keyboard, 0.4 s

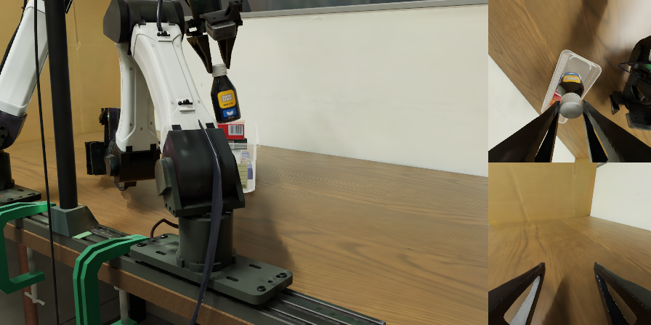R -291 216 1032, -44 11 89, 90 0 44, 69. L -50 25 946, 20 98 6, -90 21 -39, 29. Camera 271, 0 22 97, 100 0 0

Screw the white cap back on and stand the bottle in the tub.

L> a3 f79 s1 k3 j10 x13
